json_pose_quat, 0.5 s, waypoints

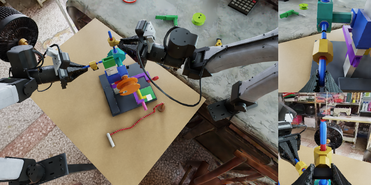R 268 -35 252, 60 80 0, 80 -60 0, 21. L 283 119 153, 5 -95 -32, -100 -6 3, 7. Camera -83 15 709, 36 -10 -93, -32 -95 -2
{"right": {"position": [0.268, -0.035, 0.252], "rotation": [0.315, -0.634, -0.317, -0.631], "gripper": 0.021}, "left": {"position": [0.283, 0.119, 0.153], "rotation": [0.407, 0.597, -0.550, 0.419], "gripper": 0.007}}

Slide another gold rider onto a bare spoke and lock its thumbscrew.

{"right": {"position": [0.268, -0.036, 0.259], "rotation": [0.317, -0.626, -0.312, -0.641], "gripper": 0.009}, "left": {"position": [0.284, 0.118, 0.154], "rotation": [0.406, 0.596, -0.551, 0.420], "gripper": 0.005}}
